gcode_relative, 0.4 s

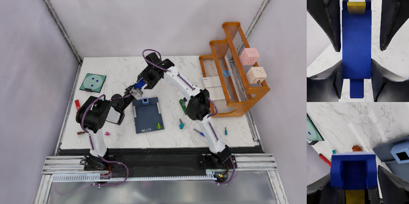R 434 96 136, 34 42 -84, -50 -68 -54, 56. L 424 126 115, 80 -60 4, -49 -68 -54, 38. Camera -167 28 953, 50 0 -87, -1 -100 -1

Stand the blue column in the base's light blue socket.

T1 G91 G1 X1.3 Y1.6 Z-2.8 A0.1 B0.1 C-0.1 S55.6
T2 G91 G1 X0.0 Y0.0 Z0.0 A0.0 B0.0 C0.0 S0.0
